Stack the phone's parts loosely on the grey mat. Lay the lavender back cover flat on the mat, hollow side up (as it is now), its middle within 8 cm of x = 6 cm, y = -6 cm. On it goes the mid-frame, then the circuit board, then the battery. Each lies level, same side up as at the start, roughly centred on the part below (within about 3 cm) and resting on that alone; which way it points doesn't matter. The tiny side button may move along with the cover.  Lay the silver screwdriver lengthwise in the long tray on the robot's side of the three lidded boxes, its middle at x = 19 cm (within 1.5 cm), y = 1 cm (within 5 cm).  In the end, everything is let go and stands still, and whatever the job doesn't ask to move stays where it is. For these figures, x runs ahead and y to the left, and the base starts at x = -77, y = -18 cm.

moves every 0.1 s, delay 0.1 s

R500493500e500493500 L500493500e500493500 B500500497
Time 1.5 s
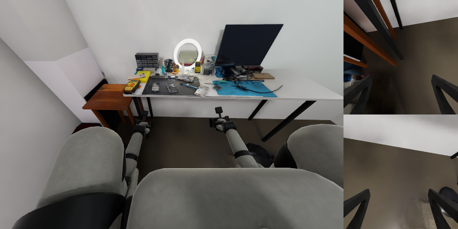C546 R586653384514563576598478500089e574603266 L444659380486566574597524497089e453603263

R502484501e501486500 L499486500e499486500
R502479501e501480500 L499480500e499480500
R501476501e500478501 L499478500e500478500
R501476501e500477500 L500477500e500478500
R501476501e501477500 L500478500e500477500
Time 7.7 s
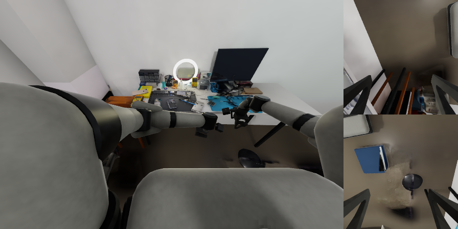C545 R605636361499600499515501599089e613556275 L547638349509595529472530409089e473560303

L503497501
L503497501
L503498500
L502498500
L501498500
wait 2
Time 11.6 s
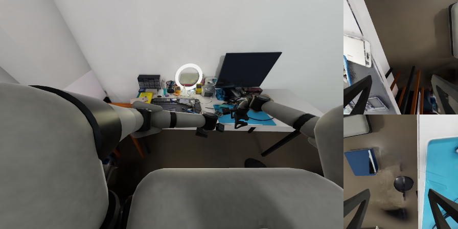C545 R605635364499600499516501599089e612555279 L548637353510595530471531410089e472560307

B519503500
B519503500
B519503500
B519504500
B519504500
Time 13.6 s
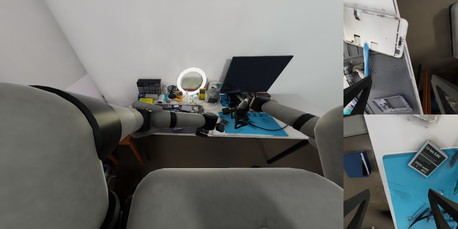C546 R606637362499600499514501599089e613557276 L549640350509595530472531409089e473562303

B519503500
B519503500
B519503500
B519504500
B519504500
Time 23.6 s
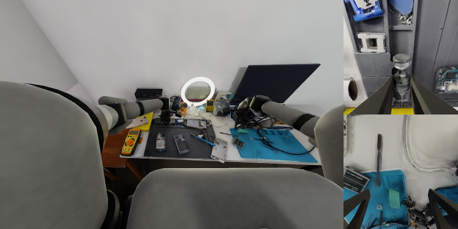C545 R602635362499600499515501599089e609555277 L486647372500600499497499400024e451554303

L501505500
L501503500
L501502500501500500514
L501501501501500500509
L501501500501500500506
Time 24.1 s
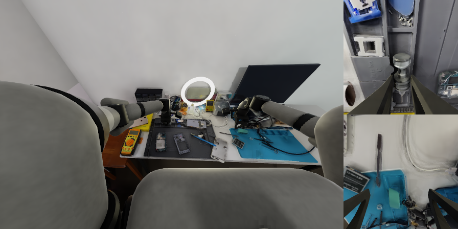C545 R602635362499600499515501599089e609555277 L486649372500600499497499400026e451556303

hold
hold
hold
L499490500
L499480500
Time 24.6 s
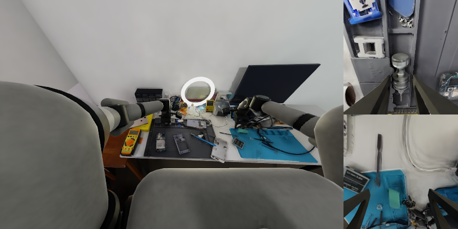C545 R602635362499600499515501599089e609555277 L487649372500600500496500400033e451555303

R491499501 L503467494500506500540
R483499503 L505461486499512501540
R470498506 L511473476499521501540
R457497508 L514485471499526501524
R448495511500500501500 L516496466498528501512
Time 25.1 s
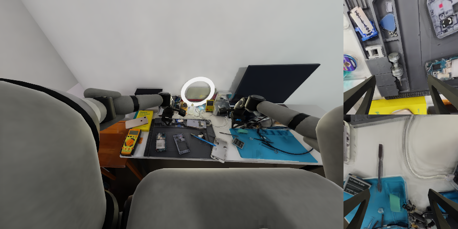C545 R596635363500600499516501599089e607557279 L493635367501600502474502403082e445547301

R445495512 L516498467499528501500
R444495512 L517496470500528501500
R443495512500500501500 L517497469500529501500
R445495512 L518497469500529501500
R446495512 L517498469499528501500
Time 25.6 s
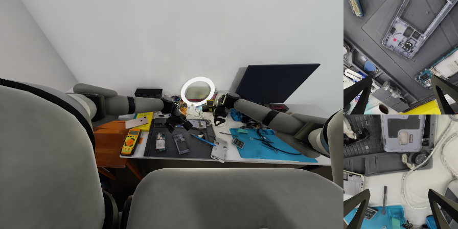C545 R569634368499600499516501599089e597561288 L503635350501600500430501429088e441542299

R447495511500501500500e469497525 L518497470500528501500
R446495511e465495525 L519498469500529501500
R457502512 L517506473500524500500
R467512509 L515514480500519500500
R485518503 L508518488499510500500
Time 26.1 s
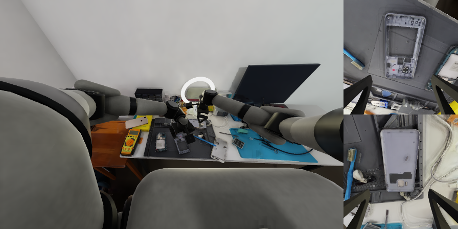C545 R545633374499600499517501599089e583562297 L512636337500600501406500467088e442540299

R496520498 L502519493499503500500
R502513498 L499511497
R502506499 L499505497
L501500498
hold
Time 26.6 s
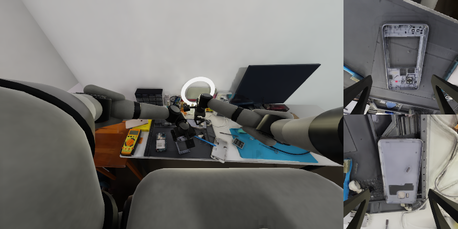C545 R543640374499600498518502598089e579565298 L513641335501600500404501472088e444544300

hold
hold
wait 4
R498506500 L498507501
R495514501500499500500 L496514503500501500500
R495512499 L496511501
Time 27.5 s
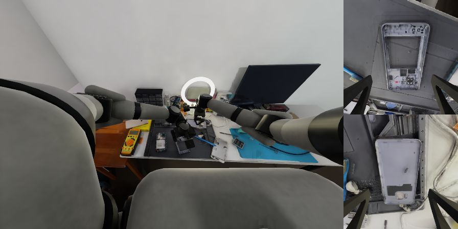C545 R543641374500600499517501599089e579566298 L513643335500600501404501472088e445544300

R497509499 L498509499
R500508501 L500510500
R500509501 L500511500
R499509499 L500509499
R499507500 L501506499
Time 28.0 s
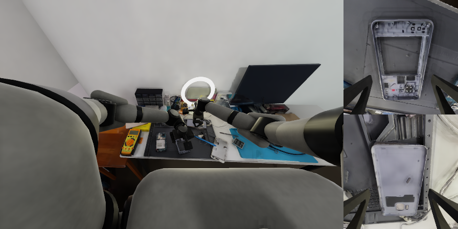C545 R542647374500600499516501599089e576569298 L512649336500600501404500473088e446548300

R499504501 L501506499
R500504501 L500506499
R500504500 L500505499
R501503500 L500504499
R500501500 L500503499
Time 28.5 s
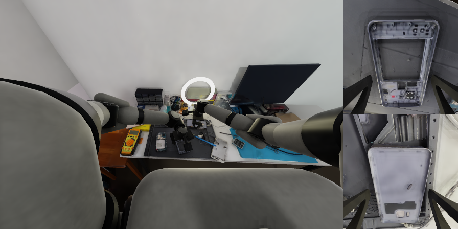C545 R542650374500600499516501599089e575570298 L512652336500600501404500473088e447550300

hold
hold
hold
hold
R500499500500499500471 L500499500500501500474
R500499500500499500471 L500499500500501500474
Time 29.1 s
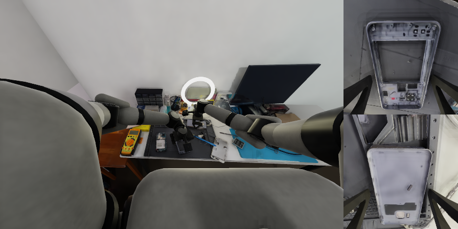C545 R542650374500600499516501599083e574570298 L512653336500600500404500473084e447550300

R501499500500500500484 L500499500500500500484
R501499500500500500491 L500499500500500500491
R501499500500500500491 L500499500500500500491
R500499500500500500491 L500499500500500500491
L500491500
L500483500
R500490500 L496469500500499500490
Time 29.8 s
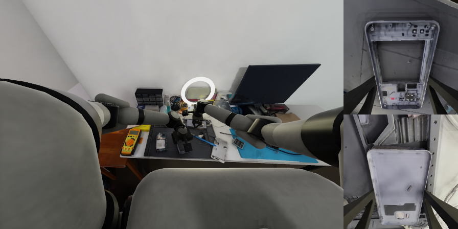C545 R541650374499600499516501599070e575570298 L513651335501600500403501474071e446549300

R500481500 L489460503500497501490
R494469490 L470465503500491502490
R489462482499498500490 L456474503501486502490
R479474467499496500490 L443487501501482502490
R477490457499496500490 L442494499500482501490
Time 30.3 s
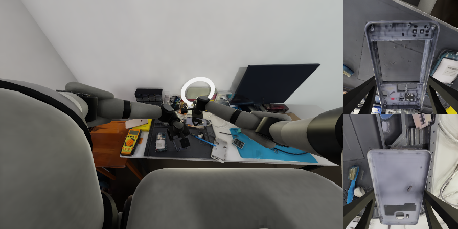C545 R538639370500600500514500599070e580567297 L503638334501600500407501464071e437539296

R472502448498496500490 L443498496500482501490
R473506447498496500490 L445498496500482501490
R472504450499495500490 L445497496500482500490
R472502452499496500490 L445496498500482500490
R475501457500496500490 L450497497500484501490
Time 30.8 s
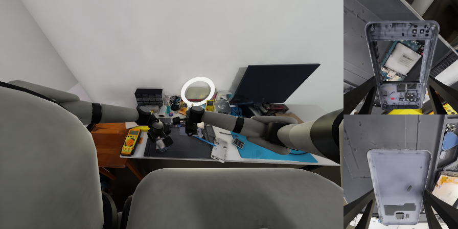C545 R524639346500600499507501600070e584567294 L476638332501600500421500439071e424532284

R476501460500496501490 L458497497500486501490
R483500472 L472497497500490500490
R487500480 L480498497500493500490
R493498491 L490498499500496500490
R495498495 L496497500
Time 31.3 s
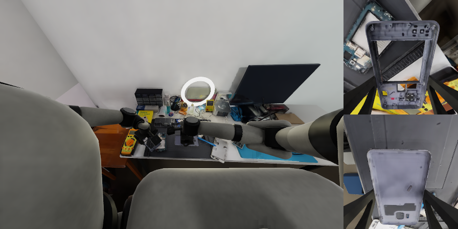C545 R517640332500600499504501600070e583569292 L461637331500600500432500427071e419529277

R498499498 L500497501
R498499498 L499497501
R498499498e499495503 L499497501
R498498498 L499497501
R499499496 L499497501
R500498500 L499498501
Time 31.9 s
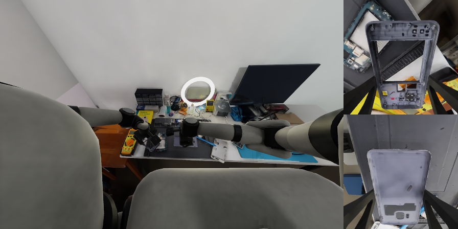C545 R516641330499600499503501600070e583569292 L460637331500600500433500426071e419529277

hold
hold
hold
hold
hold
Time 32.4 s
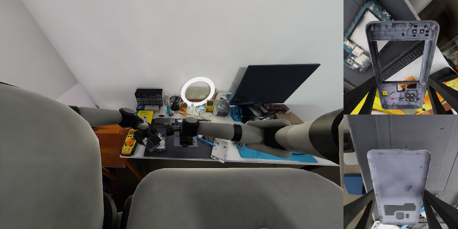C545 R516640330499600499503501600070e583569293 L460637331500600500433500426071e419529277

hold
hold
R498504500500499500490
R496510500
R494518500
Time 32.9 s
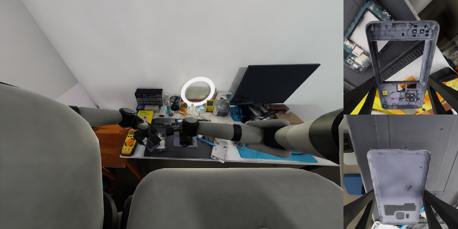C545 R515641331500600499503501600070e582570293 L460637331500600500433500426071e419529277

R491523499500498500490
R493522499
R496517500
R499513501
R500510501
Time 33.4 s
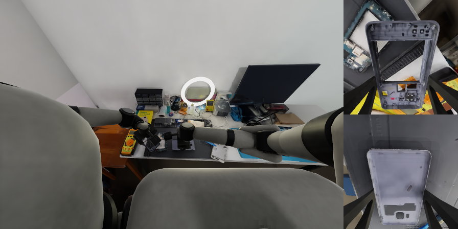C545 R513650330500600498501502600070e579575291 L460637331500600500433500426071e419529277

R500505503
R499502504
R500500504501500500516
R500500503501500500516
R500500504501500500513
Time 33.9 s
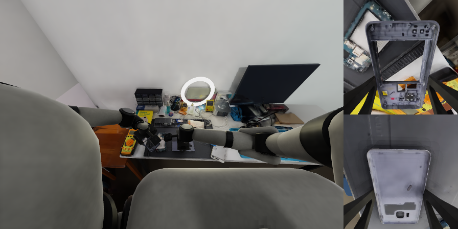C545 R513652329500600498501502600078e578576291 L460637331500600500433500426071e419529277

R501501503
R501500502
R501500502
R500500502
R500492502
R500483502
R506470501500501500489
R512459502500502500489
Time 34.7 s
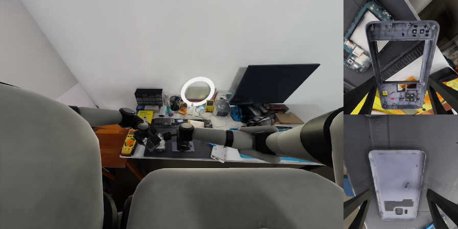C545 R512649330499600499501501600082e579574291 L460637331500600500433500426071e418529277

R534469501500507499494
R548482500499511499500
R559494499498513499500
R559498498498513500500
R557500496498513500500
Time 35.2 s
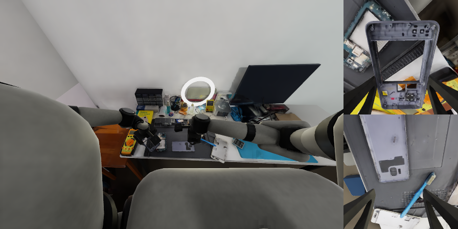C545 R530637333499600501515500599073e592566287 L460637331500600500433500426071e419529277

R557501497499512499500
R555500497499512499500
R555500496498512500500
R555500496498512500500 L510499500500497500490
R556501495499512500500e522485475 L519500500500494500490
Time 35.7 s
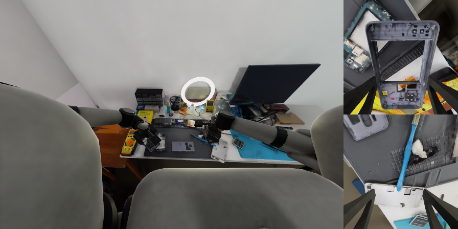C545 R557635334499600501537500593073e606563274 L460637331499600500434500425071e419529277

R554501494499511500500e520484477 L537500499500490499490
R555499496498511499500 L550502497499487499490
R554499497498511499500 L560502497499485499490
R553501495498512500500 L562502497499484499490
R555502495498512500500 L564502496499484498490
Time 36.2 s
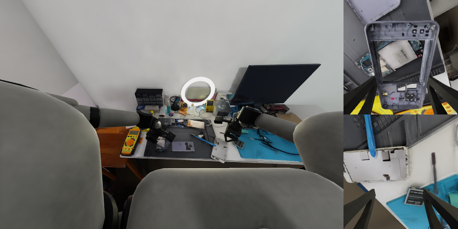C545 R584634335499600501555500583073e615558264 L478638332499600502456501410071e424536284

R555503494498512500500 L564502495499484498490
R543512494498509500500 L559502495499485499490
R531520495498506499500e501499497 L555502496499487498490
R512522494498503500500e498504500 L539501498500491499490
R501517497 L527501498500494499490
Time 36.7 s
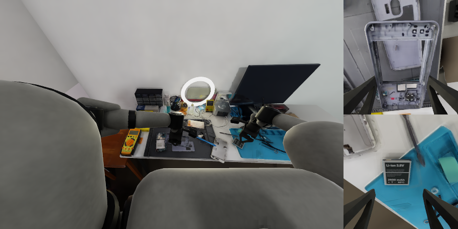C545 R606637335501600500568500574073e618555259 L503638332499600500481500402071e438550296

R497507502 L514501499
R501502501 L505500501
hold
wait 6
L502505499
L505511499
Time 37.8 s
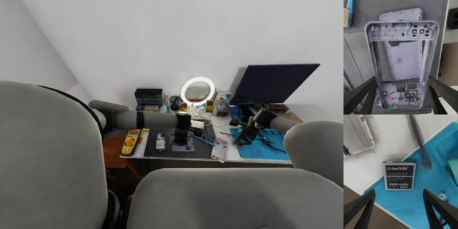C545 R605642333499600499569502573073e617558259 L510639331500600500486500401071e443555298

L508518498
L512521497
L509519498
L507517497
L505513498
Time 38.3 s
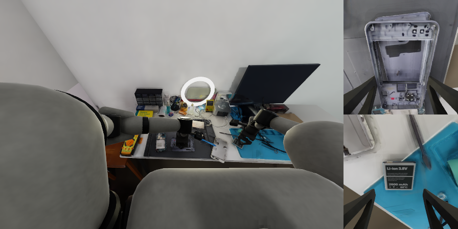C545 R605642333499600499569502573073e617558259 L512647331500600499489499401071e446560298

L504510498
L503505499
L503503499
L503501499500502500516
L503500499500502500516
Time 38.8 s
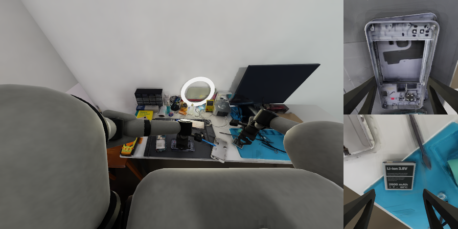C545 R605642333499600499569502573073e617558259 L512651331500600499489499401071e447563297

L503499499500502499512
L502499498
L502499498
L502499499
hold
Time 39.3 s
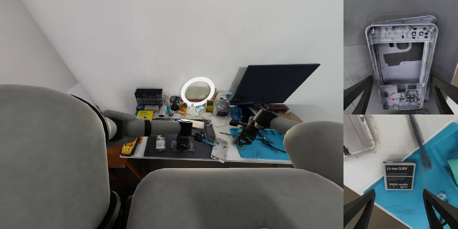C545 R605642333499600499569502573073e617558259 L513651331500600500488500401085e448563298

L500491499
L499483499
L493472502500507501500
L484466504500512502500
L477472506500519501500
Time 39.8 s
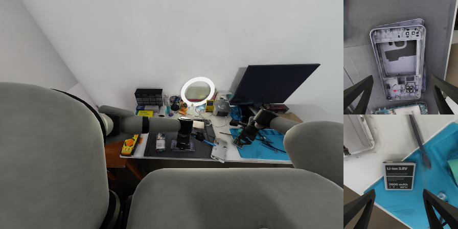C545 R605642333499600499569502573073e617558259 L513644331501600500479501402085e445557298

L474481508500524500500
L470491506500525501500
L469494507501524502500
L471494508501525502500
L471494508500525502500
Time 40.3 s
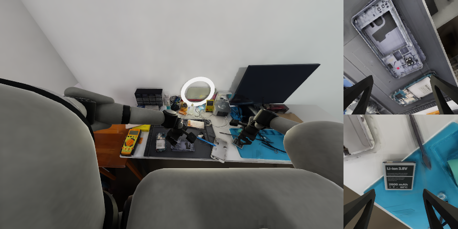C545 R605642333499600499569502573073e617558259 L503638332502600500439501421085e436541295

L470494508500524501500
L471495508501525501500
L471496508501525501500
L473495508501525501500
L475494508501524500500
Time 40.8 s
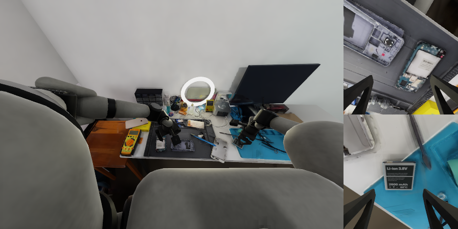C545 R605642333499600499569502573073e617558259 L490636334500600499409500458085e431534291

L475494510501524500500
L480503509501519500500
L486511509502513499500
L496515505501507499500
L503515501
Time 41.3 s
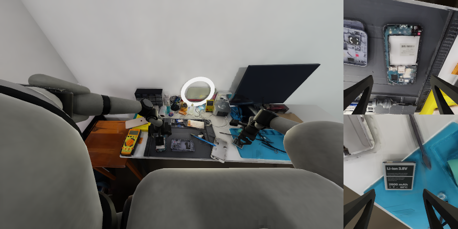C545 R605642333499600499569502573073e617558259 L479639337499600500400499491085e431533291

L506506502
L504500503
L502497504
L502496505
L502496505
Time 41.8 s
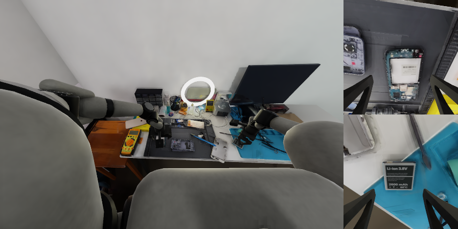C545 R605642333499600499569502573073e617558259 L479643336499600499400499493085e431536292

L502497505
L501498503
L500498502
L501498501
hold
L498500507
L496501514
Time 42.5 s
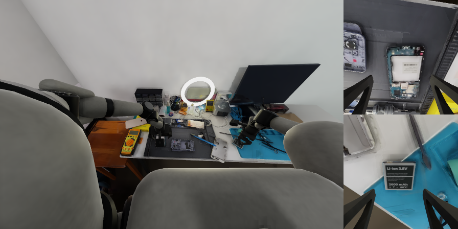C545 R605642333499600499569502573073e617558259 L480642337500600500400500492085e431536292

R498506501 L494508518
R497513502500501500500 L495515516
R495519501 L499521507
R495519502 L502523499
R498514503 L503517496
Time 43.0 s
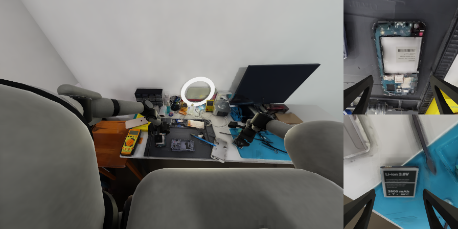C545 R605648333500600498569502572073e616562260 L476648346499600501400500491085e435541295

R497510501 L503511497
R498504502 L501505500
R499502501 L501503501
hold
hold
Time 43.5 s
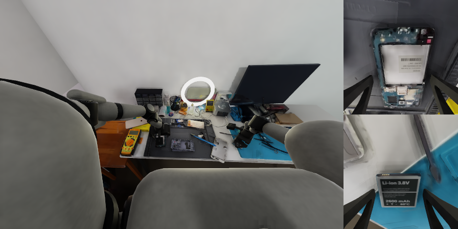C545 R605652334499600498569502572073e615565260 L477652346500600501400500492085e437545296

hold
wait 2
R499499501
R499499501500500501473 L500499499499501500472
R499499501500500501473 L500499499499501500472
R498499500500500501485 L500499500500500500484
